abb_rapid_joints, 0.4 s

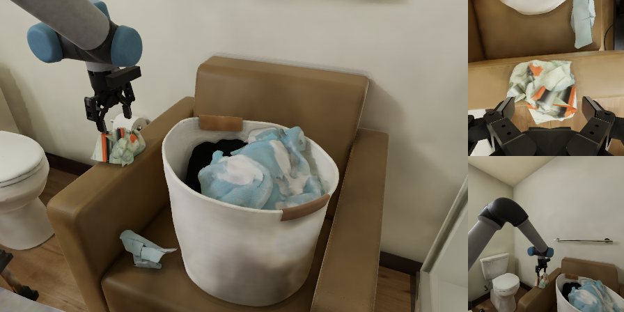R joints -183 -59 102 -133 -90 96, 611 105 40, 0 0 -100, -99 15 0, 85. Camera -34 -466 467, 78 28 -56, 33 -94 0
MoveAbsJ [-182.7,-59.1,101.8,-132.5,-90.1,95.8], vmax, fine, tool0;
g_MoveTo 84.7;

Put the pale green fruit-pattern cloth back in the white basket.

MoveAbsJ [-183.0,-56.5,102.2,-135.4,-90.1,95.6], vmax, fine, tool0;
g_MoveTo 85.0;
